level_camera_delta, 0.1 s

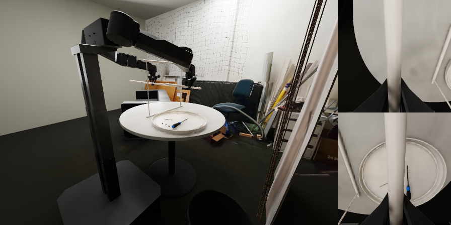R 167 156 1143, -6 100 -4, 74 1 -67, 14. L -182 150 1453, -4 100 -4, 73 0 -68, 15. Camera 409, 0 31 95, 100 0 0

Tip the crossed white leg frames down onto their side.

R500495504501500499486 L497499505501498502485
